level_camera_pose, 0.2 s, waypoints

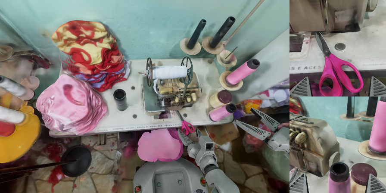R 515 571 153, -49 46 74, 84 1 55, 99. L 310 760 112, -3 69 72, 100 0 4, 98. Camera 771, 8 92 38, 100 -8 0
R629643288451546574584501555099 L577690278497569572600500504098

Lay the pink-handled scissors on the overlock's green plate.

R630643288452545575584500554100 L578690278498569572600500503100
